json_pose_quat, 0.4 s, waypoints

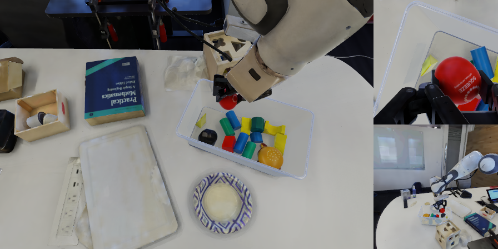R 566 314 150, -22 -24 -95, 2 97 -25, 47. Camera 868 215 598, -45 -2 -89, 0 100 -2
{"arm": {"position": [0.566, 0.314, 0.150], "rotation": [0.110, -0.023, -0.986, 0.123], "gripper": 0.047}}

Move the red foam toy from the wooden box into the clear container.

{"arm": {"position": [0.550, 0.299, 0.092], "rotation": [0.109, -0.027, -0.986, 0.124], "gripper": 0.008}}
